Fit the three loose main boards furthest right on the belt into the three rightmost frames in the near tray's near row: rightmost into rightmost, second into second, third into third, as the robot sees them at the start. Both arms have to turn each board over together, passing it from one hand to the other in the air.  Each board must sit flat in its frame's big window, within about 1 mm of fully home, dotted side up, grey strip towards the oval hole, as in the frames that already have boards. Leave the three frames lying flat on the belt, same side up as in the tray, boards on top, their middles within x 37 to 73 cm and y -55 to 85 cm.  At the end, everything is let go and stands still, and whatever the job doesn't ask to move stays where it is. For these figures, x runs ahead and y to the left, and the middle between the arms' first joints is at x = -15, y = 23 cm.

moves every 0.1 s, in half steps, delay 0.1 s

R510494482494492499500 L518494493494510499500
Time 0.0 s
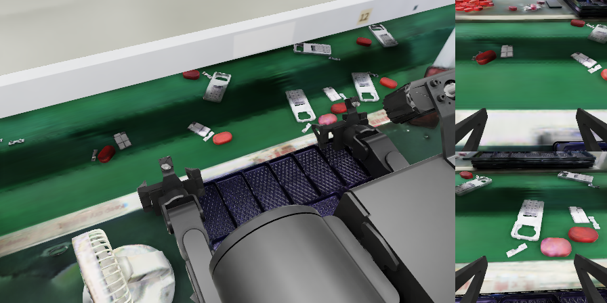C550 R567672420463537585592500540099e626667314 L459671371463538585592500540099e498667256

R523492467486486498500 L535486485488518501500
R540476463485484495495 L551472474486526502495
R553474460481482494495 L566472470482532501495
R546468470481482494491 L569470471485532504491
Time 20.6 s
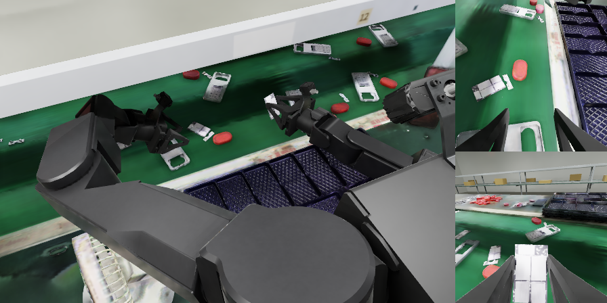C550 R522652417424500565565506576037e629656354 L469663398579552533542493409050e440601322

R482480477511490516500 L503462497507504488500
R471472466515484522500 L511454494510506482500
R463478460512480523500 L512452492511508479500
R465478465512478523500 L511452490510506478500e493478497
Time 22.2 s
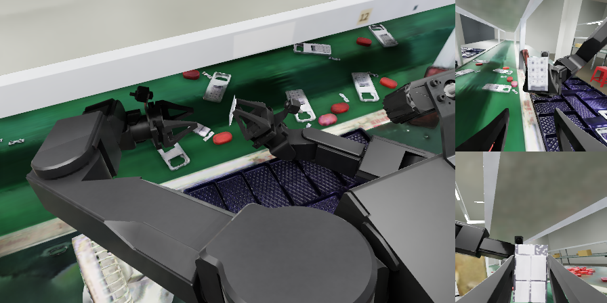C550 R499633394428431504496510599037e606651367 L480640391597495522522493403050e440598323

R491490511504490511500 L534466506506504487500
R492492509504492506500 L528468506507504490500
R495490511505498504500 L515478500506502492500
R500488511504498506500 L514488502
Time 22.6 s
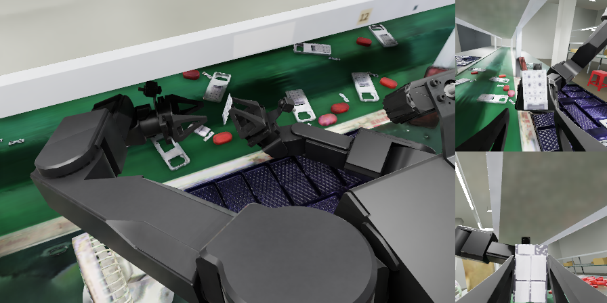C550 R497632394433426499489508599037e601649371 L484636392597489520520495402050e440598324

R499488508504494506500 L518486504e502494505
R494486508504494506500 L518484504e501490507
R496484509506496507500 L518490499
R497486507506494507500 L517478505503502497500
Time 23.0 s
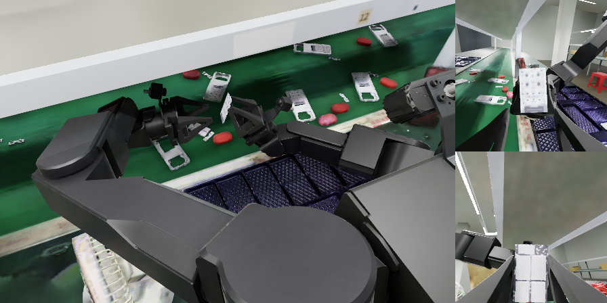C550 R497631393437423495484507598037e598647373 L487637392597488521520493402050e440599324

R498488510504496506500 L513478506
R497490512 L508480506
R500492509 L507480505
R504492506 L505480504
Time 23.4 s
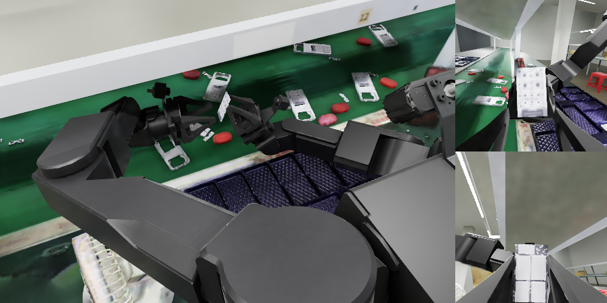C550 R496630394439421493481506598037e595646374 L489637392597488520520493402050e440599324

R503492508 L505480504
R504490506 L502482505
R503490508 L500484504
R504492506 L500486504
